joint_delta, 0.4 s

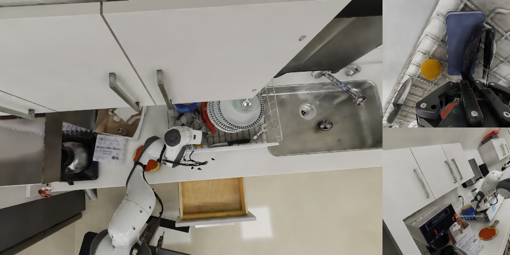R joints 4 68 -23 -58 14 138 28, 824 -164 41, 22 -20 -96, 66 75 0, 7. Camera 670 -182 1167, 16 3 -99, 19 -98 1

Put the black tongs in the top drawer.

R516423490450493472492493
